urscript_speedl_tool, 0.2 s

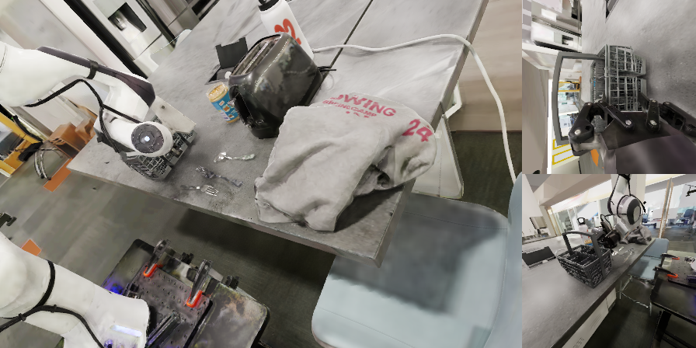R -626 421 858, -47 45 76, 39 88 -27, 76. Camera 509, -36 60 72, 86 52 0

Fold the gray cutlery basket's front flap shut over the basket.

speedl(in_tool([-0.001, -0.004, 0.001, -0.02, 0.00, -0.01]), a=5)
rq_move(75)
